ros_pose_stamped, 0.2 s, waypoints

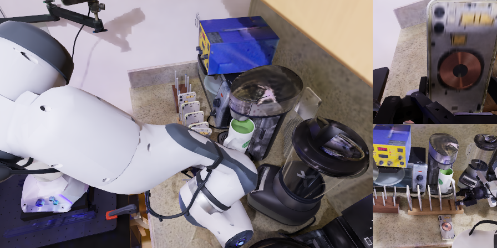R 454 -31 113, -3 94 -33, 96 -6 -27, 76. Camera 324 -455 749, 15 65 -75, 97 -23 0
pose: {position: {x: 0.4538, y: -0.0309, z: 0.1128}, orientation: {x: -0.646, y: -0.500, z: -0.338, w: 0.467}}
gripper: {position: 0.0759}

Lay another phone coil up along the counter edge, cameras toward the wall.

pose: {position: {x: 0.4041, y: -0.0504, z: 0.1172}, orientation: {x: -0.773, y: -0.439, z: -0.176, w: 0.422}}
gripper: {position: 0.0358}
